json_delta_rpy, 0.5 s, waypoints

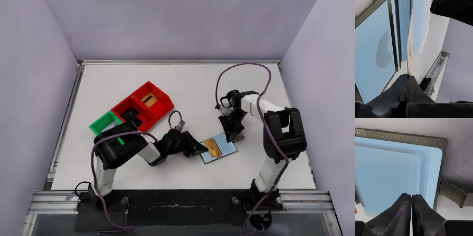R 265 -222 30, -7 18 -98, 37 -91 -20, 0. L 214 -110 40, 35 -85 -39, 17 -36 92, 1. Camera -166 12 948, 51 0 -86, 0 -100 0

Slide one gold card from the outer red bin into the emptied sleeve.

{"right": {"position": {"x": -4.7, "y": -1.2, "z": -10.1}, "rotation": {"roll": -0.2, "pitch": 0.7, "yaw": 0.2}}, "left": {"position": {"x": 2.5, "y": -0.4, "z": -0.6}, "rotation": {"roll": 0.0, "pitch": 0.1, "yaw": 0.5}, "grip": 0.00}}
